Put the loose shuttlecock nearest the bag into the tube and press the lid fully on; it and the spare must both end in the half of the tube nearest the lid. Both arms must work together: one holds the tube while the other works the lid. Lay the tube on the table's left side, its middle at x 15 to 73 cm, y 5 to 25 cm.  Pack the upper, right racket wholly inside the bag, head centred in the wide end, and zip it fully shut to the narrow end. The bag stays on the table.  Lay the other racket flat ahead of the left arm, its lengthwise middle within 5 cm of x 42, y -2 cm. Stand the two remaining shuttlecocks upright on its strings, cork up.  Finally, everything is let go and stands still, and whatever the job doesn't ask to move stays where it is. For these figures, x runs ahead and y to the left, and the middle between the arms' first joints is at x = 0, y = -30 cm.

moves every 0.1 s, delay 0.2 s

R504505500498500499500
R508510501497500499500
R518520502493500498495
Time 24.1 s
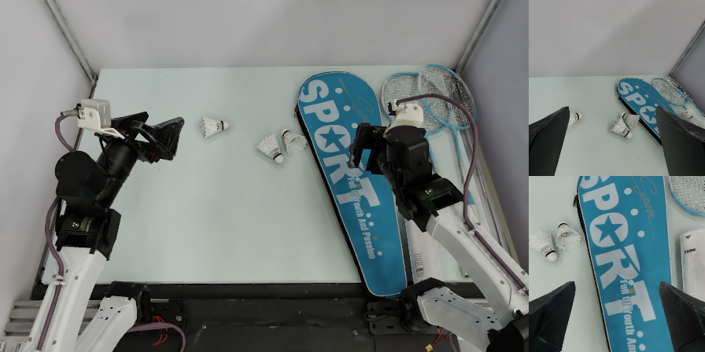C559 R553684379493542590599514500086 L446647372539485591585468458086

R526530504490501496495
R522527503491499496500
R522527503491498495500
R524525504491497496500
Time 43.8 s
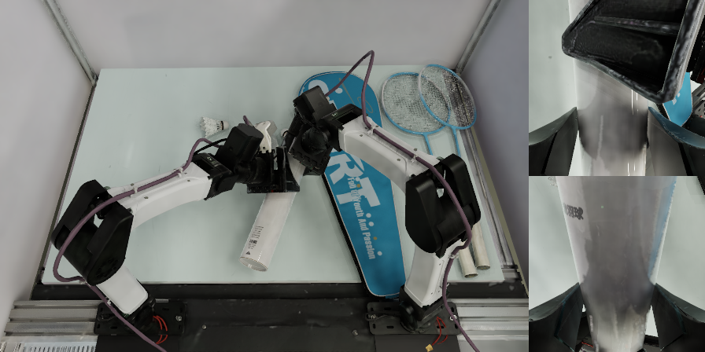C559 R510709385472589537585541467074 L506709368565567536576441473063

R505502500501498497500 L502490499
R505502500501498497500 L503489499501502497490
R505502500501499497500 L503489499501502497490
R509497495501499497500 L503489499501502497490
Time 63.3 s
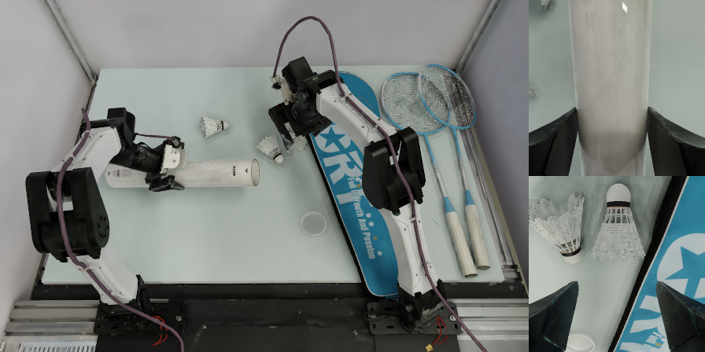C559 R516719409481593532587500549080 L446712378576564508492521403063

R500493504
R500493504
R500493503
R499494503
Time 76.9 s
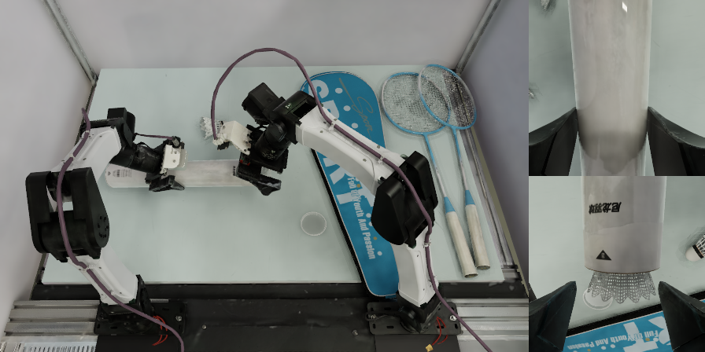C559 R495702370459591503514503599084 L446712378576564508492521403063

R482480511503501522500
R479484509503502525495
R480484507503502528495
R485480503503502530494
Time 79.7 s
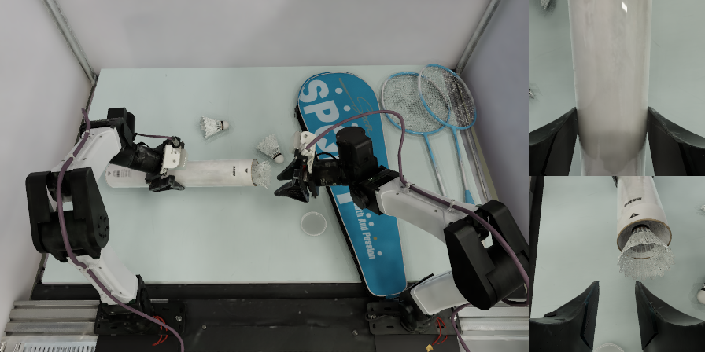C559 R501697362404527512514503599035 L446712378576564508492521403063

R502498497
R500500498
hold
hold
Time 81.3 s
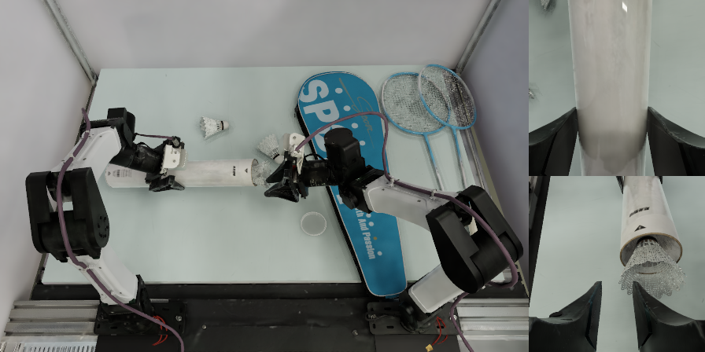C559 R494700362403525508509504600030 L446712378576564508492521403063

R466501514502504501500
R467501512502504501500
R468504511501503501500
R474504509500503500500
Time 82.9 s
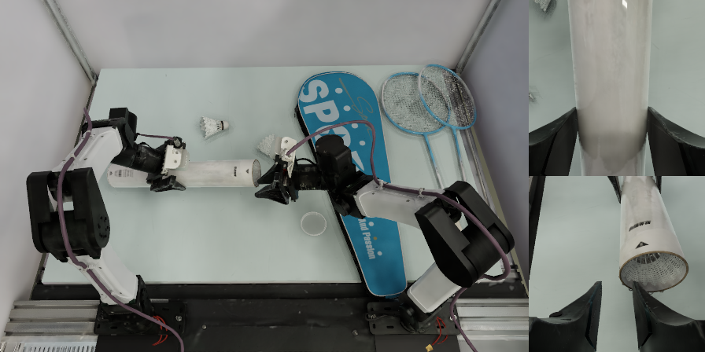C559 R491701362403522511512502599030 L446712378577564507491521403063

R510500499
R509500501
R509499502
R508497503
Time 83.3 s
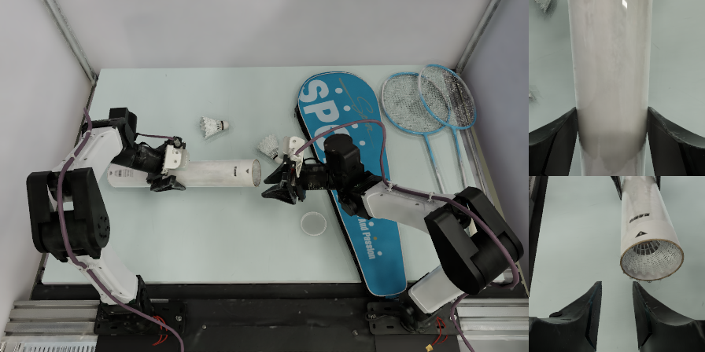C559 R494700361403522511512502599030 L446712378576564507491521403063

R506497502
R503497501
R501496501
R500495501
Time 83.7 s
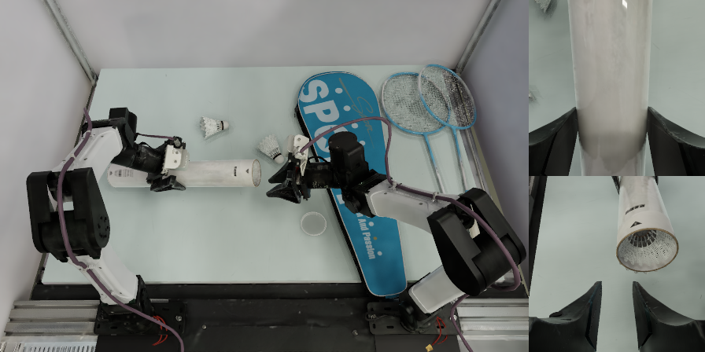C559 R497700362403523511512504599030 L446712378576564507491521403063

R500496501
R500495502
R500495502
R499495503
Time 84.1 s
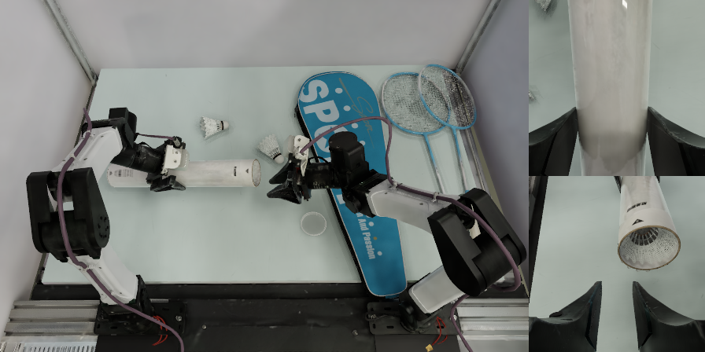C559 R497701362403523510511504599030 L446712378576564507491521403063

R499496502
R499498501
hold
hold
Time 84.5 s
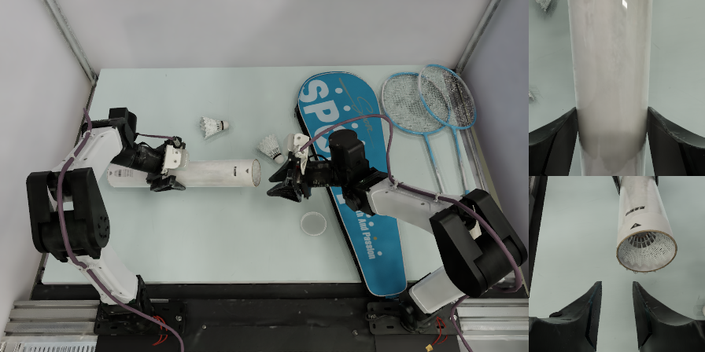C559 R497699362403523510511503599030 L446712378576564507491521403063

R496500501
R493501502
R484501504500501499500
R477504506
R470508506499502498500
R469513506498503497500
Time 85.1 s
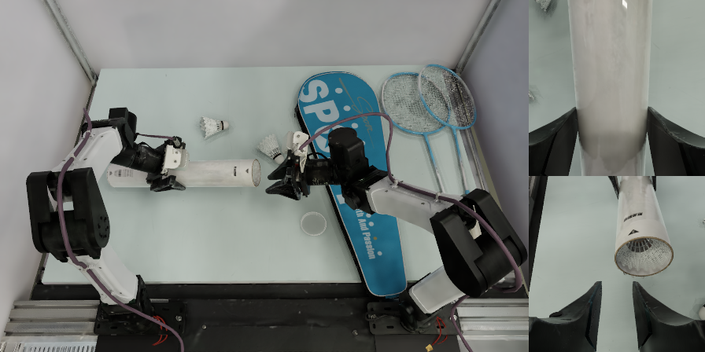C559 R495697363403523510510501599030 L446712378576564507491521403063

R470514507497504498500
R470511509498504499500
R473511509499504500500
R475511508499504500500
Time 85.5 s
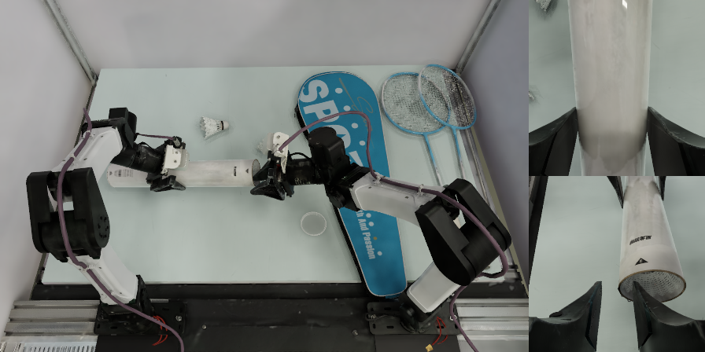C559 R486699363403525508509501600030 L446712378576564507491521403063

R481509505499504500500
R484506503500503501500
R495503498
R503502494
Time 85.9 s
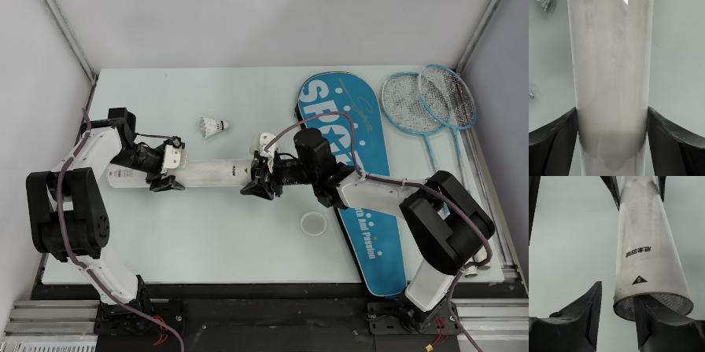C559 R481702365404527510511502599030 L446712378576564508492521403063

R517500490
R528499487
R528499486
R527500488
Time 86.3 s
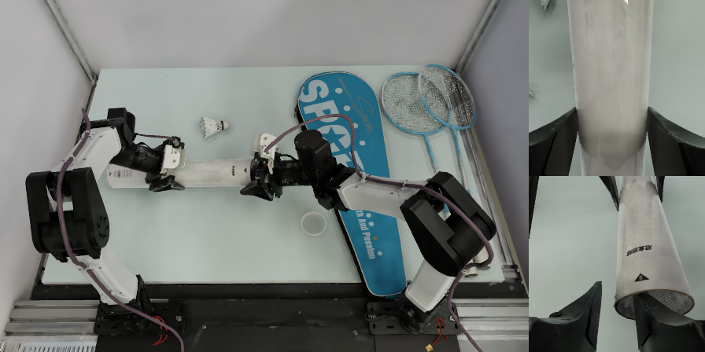C559 R483701364404526511512501599030 L446712378576564507492521403063

R523505489
R522510489497499498500
R520510490497499498500
R516510490497499498500
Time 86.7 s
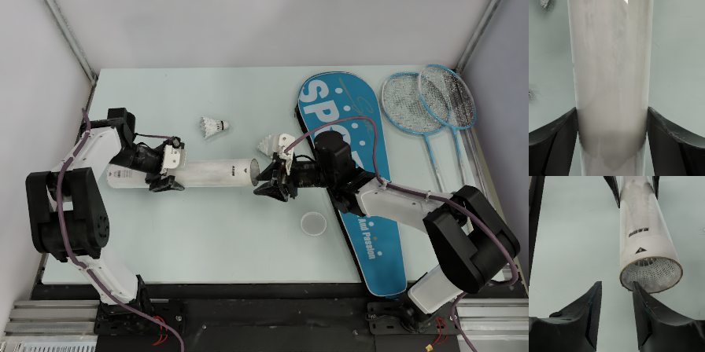C559 R490698362403523512513500599030 L446712378576564507492521403063

R516507495497499498500
R517504500497499498500
R513505500497499498500
R508506498497499498500
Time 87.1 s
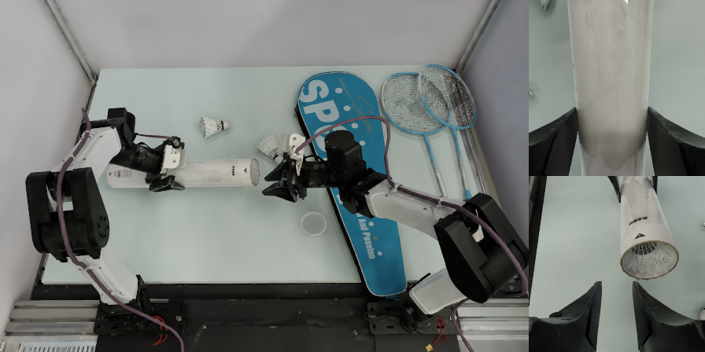C559 R495697361404523512513500599030 L446712378576564508492521403063

R501504496
R500503496
R499501497
R499501498
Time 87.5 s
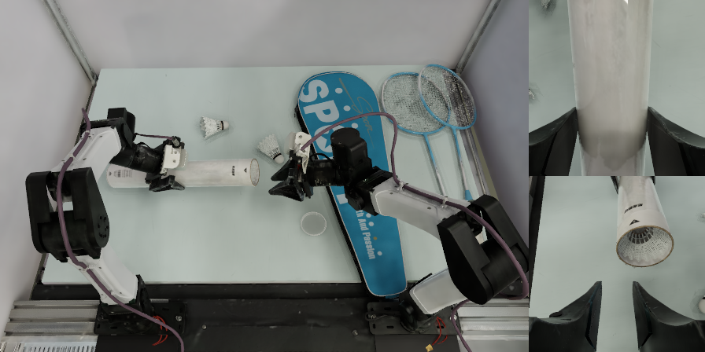C559 R498698362404525512513502599030 L446712378576564508492521403063

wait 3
R505500497
R510499495
R517502494497502498500
R523508493494503496500
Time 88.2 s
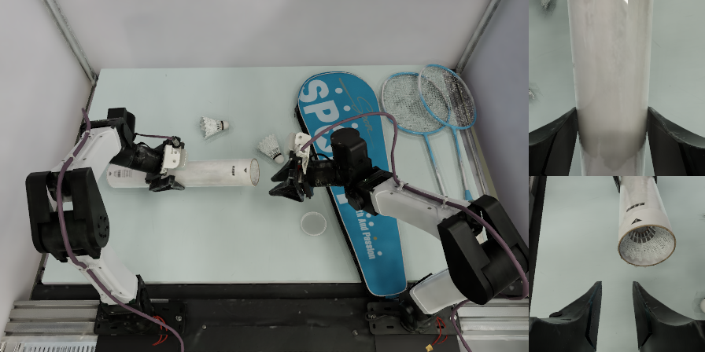C559 R498697361404525511512502599030 L446712378576564508492521403063

R521522497487506492500
R517532499481508488500
R512537500477510485500
R510536505475513483500
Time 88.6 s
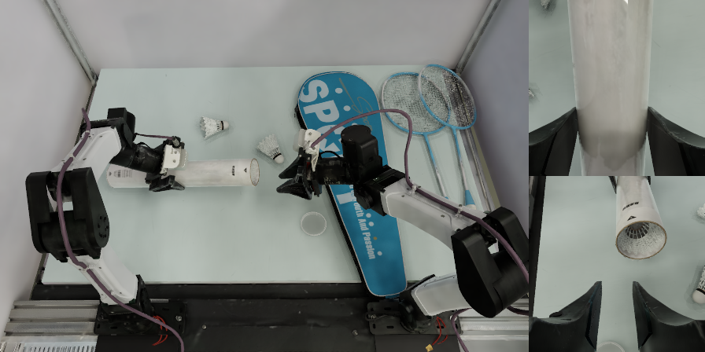C559 R503695361404526513515504599030 L446712378576564508492521403063

R510534506476515482500
R511535503475517481500
R513535498475517480521
R513534496475517479521
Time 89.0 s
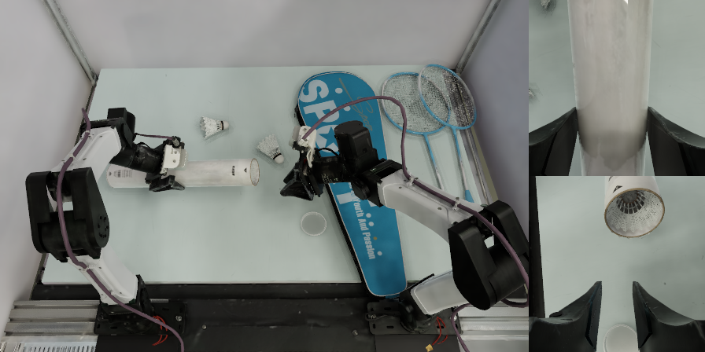C559 R505700363410541515524518595030 L446712378576564508492521403063

R515534495476517478540
R516534493477517477532
R518534491478516476524
R520533489478516475506
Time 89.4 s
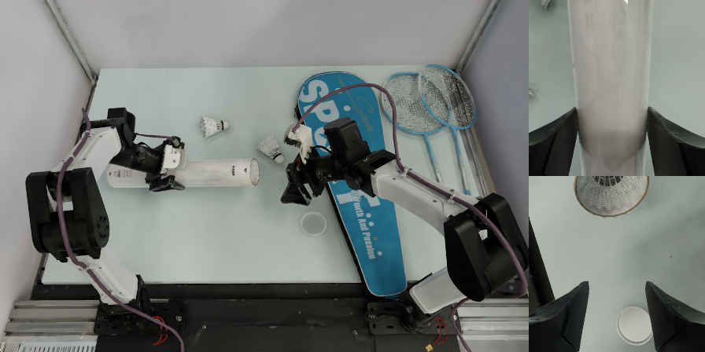C559 R507706363420557517540529587067 L446712378576564508492521403063

R522532489480516474500
R524532487481516473500
R526531485482515472500
R528530485483515472500
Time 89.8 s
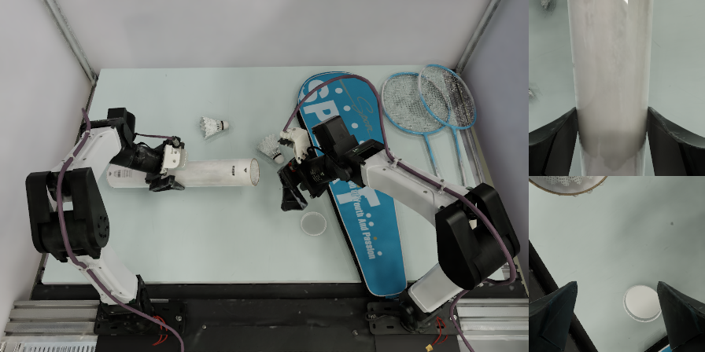C559 R510711362435574515555533576082 L446712378576564508492521403063

R530529485484515471500
R531529485485515470500
R532528484486514469500
R531526485488512470500
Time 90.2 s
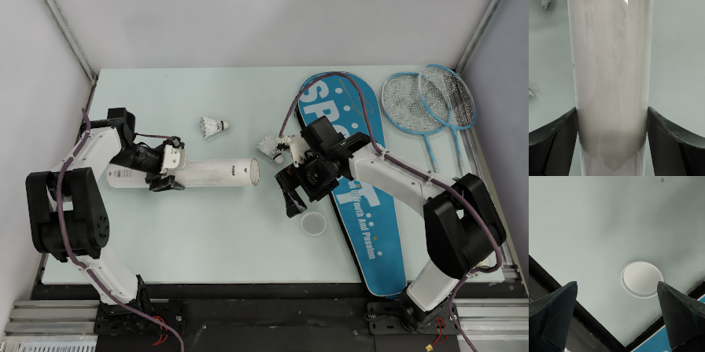C559 R515716359454588510570529566082 L446712378576564508492521403063

R527522487490510475500
R525519488492509477500
R523516490493508479500
R521515491494507480500
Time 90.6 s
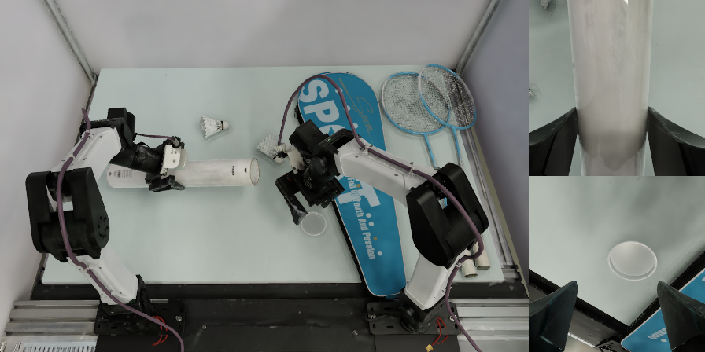C559 R520722356475597504580518557082 L446712378576564508492521403063

R519514491495506482500
R514514492496505484500
R509512494496505485500
R504512497496505486500
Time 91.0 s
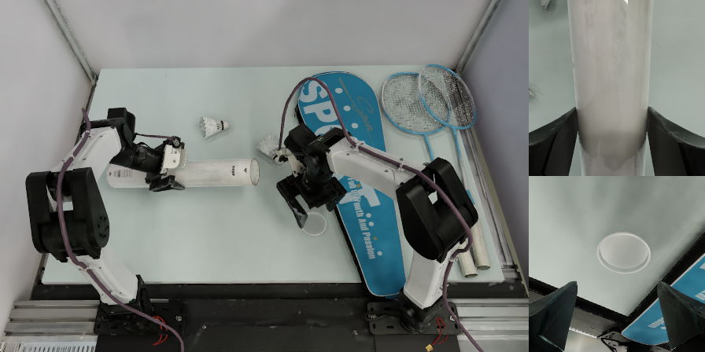C559 R523724355487599501584511553082 L446712378576564508492521403063

R504511497497504488500
R508510495497504490500
R511508494498503491500
R511507495498503492500
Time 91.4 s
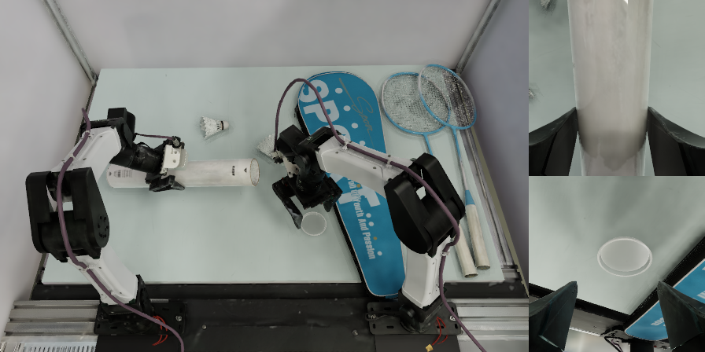C559 R521726356492600500585507552082 L446712378576564508492521403063

R510507495498503492500
R510507495498502492500
R509506495498502493500
R506505496498501495500
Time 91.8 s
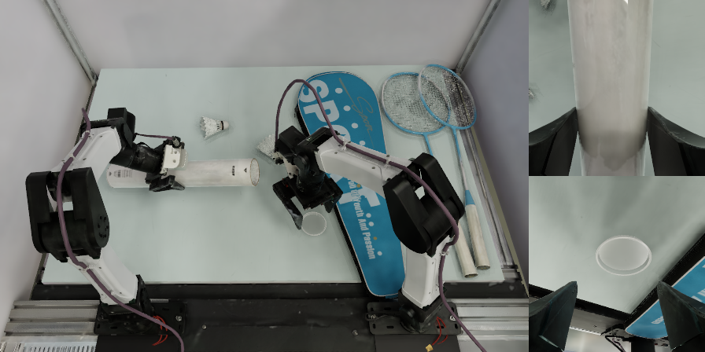C559 R522726355495600500586505551082 L446712378576564508492521403063

R503502498
hold
hold
hold
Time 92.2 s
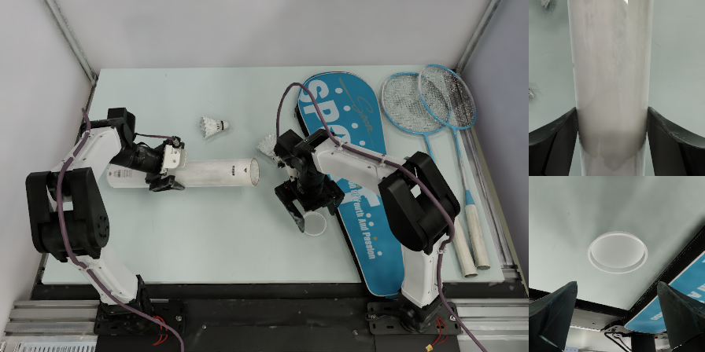C559 R524727354500600498587501550082 L446712378576564508492521403063

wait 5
R499505501
R498509501
R497517502
R496521503
R496522503
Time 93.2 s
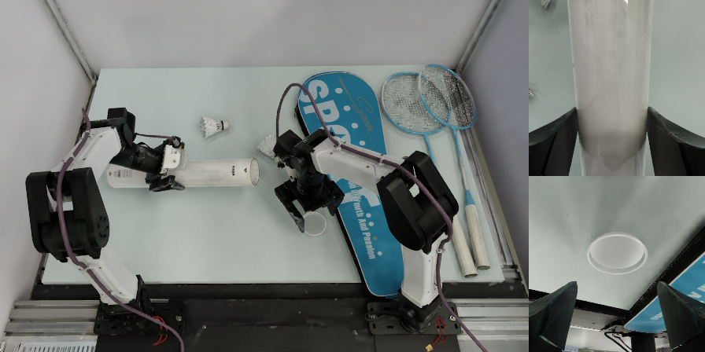C559 R524728354501600497587500549082 L446712378576564508492521403063

R499522500
R500519499
R501517498
R500515499
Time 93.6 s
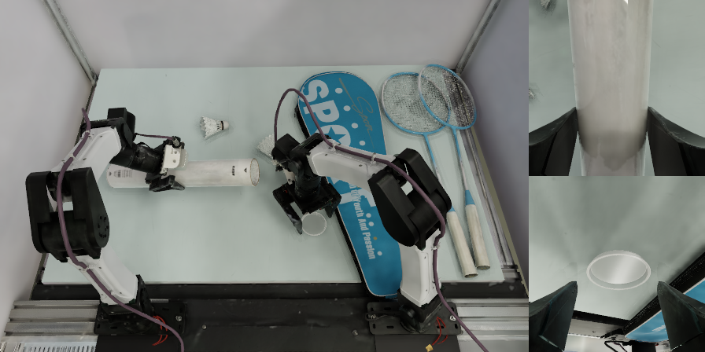C559 R523733355501600497587500550082 L446712378576564508492521403063

R502513496
R504512494
R506511492
R505508493
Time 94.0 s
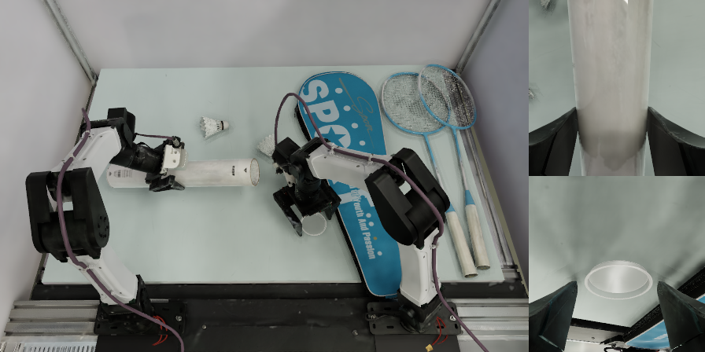C559 R523736355501600498587501550082 L446712378576564508492521403063

R505508493
R505508493
R505508493
R505508493
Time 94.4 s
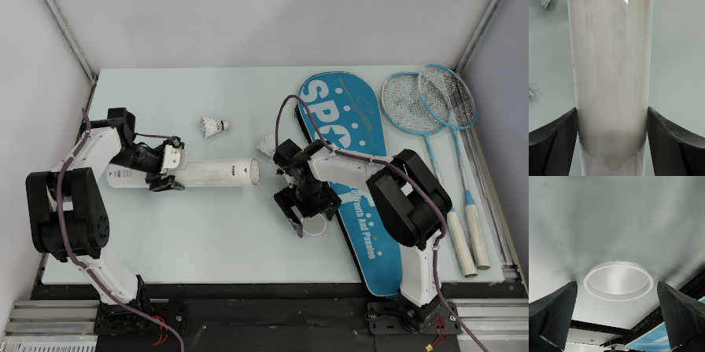C559 R523736355500600499587501550082 L446712378576564508492521403063

R505508493
R505508493
R505508493
R505508493
R505508493
R505508493
R505508493
R505508493
R505508493
R506506492
R506503491
R507501491
R507498491
R505498493499500500468
R504499494499500500468
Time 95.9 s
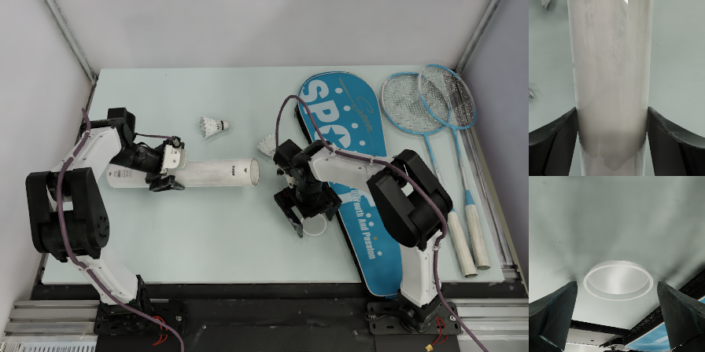C559 R523736355500600499587501550082 L446712378576564508492521403063

R504499495499500500477
R504499495499500500487
R505493494500500500487
R506488493500500501487
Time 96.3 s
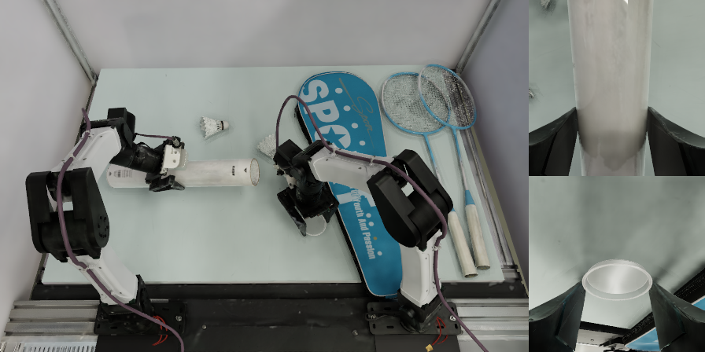C559 R523736354500600499587501550064 L446712378576564508492521403063

R502479497502497504490
R498470501505495508490
R490465510509491514490
R484464517512488518490
R482465520514485522490
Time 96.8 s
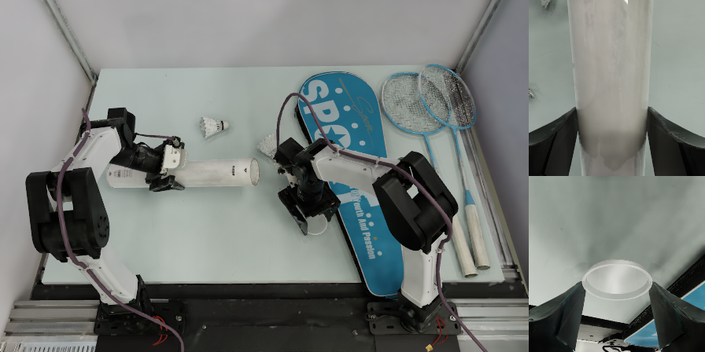C559 R524732354498600501586501551064 L446712378576564508492521403063

R480467522515484524490
R482467522516483525490
R483468519516483525490
R483469517516482525490
